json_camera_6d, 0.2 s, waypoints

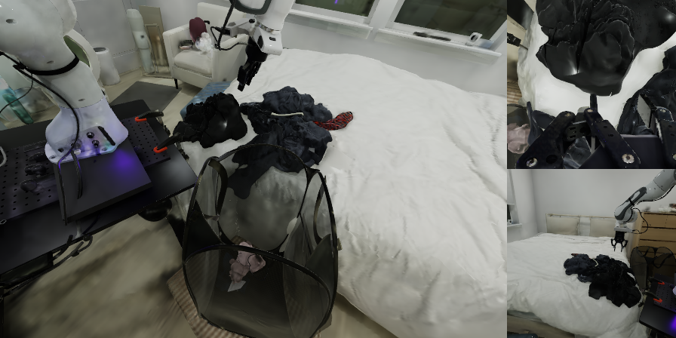R -35 -315 721, -36 49 79, 45 -66 61, 50. Camera 638, 9 -67 -74
{"arm": {"position": [-0.035, -0.315, 0.721], "rotation": [-0.821, -0.571, -0.014, 0.446, -0.656, 0.609], "gripper": 0.050}}

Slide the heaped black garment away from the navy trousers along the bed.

{"arm": {"position": [-0.088, -0.362, 0.681], "rotation": [-0.832, -0.553, 0.040, 0.451, -0.634, 0.629], "gripper": 0.075}}
